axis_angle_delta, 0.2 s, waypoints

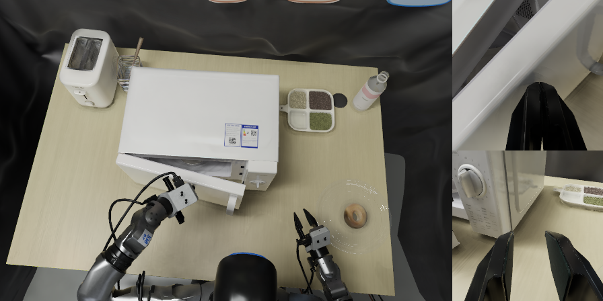R 244 -161 132, 90 42 -14, 42 -91 0, 26. L 270 152 232, 60 -50 -62, -77 -56 -30, 0. Camera 76 56 1138, 32 1 -95, 8 -100 1

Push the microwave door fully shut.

right position: 0.0 0.0 0.0; gripper: 2.6
left position: 2.8 -0.2 0.2; rotation: 0.19 -0.90 0.39 3.6
